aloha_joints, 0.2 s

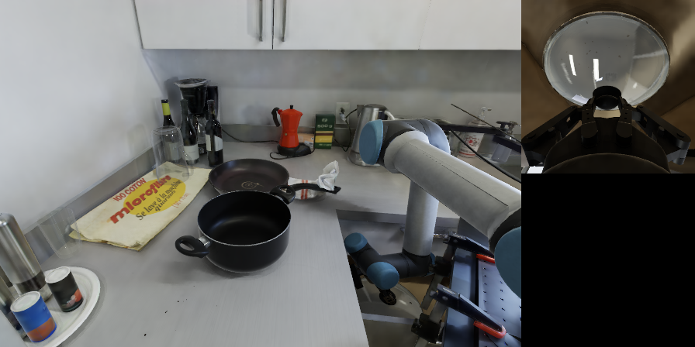R joints -223 -3 105 -182 -123 -73, 294 -276 94, -48 -30 -82, 55 -84 -2, 43. Camera 276 529 921, 55 -70 -45, -79 -62 0
[-3.895, -0.047, 1.831, -3.179, -2.151, -1.283, 0.51]

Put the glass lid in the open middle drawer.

[-3.898, -0.036, 1.818, -3.168, -2.150, -1.266, 0.04]
